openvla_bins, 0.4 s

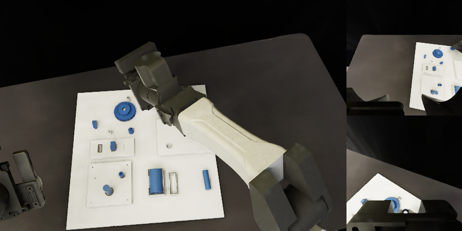R -84 -55 770, -49 -31 82, 80 -54 27, 13. L -289 137 541, -18 -30 94, 97 -21 12, 74. Camera 754, -1 -45 -89

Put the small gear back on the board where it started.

153 143 134 128 131 132 0 128 128 128 128 128 128 255
